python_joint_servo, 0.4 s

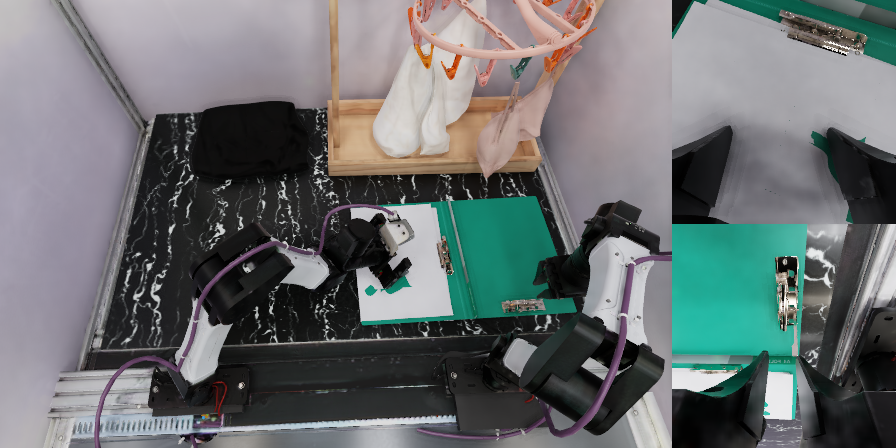R joints -37 69 51 -67 6 52, 149 -408 117, 2 -16 -99, -100 0 -2, 26. L joints -54 122 58 36 13 6, 281 -131 21, 33 -83 -45, -93 -37 0, 91. Camera -104 20 899, 48 -1 -88, -4 -100 -1
right.servo_j([-0.654, 1.199, 0.898, -1.169, 0.111, 0.908])
right.gripper.move(0.026)
left.servo_j([-0.937, 2.127, 1.014, 0.633, 0.233, 0.113])
left.gripper.move(0.091)

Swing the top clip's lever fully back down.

right.servo_j([-0.652, 1.187, 0.886, -1.177, 0.123, 0.910])
right.gripper.move(0.027)
left.servo_j([-0.932, 2.144, 1.025, 0.601, 0.225, 0.120])
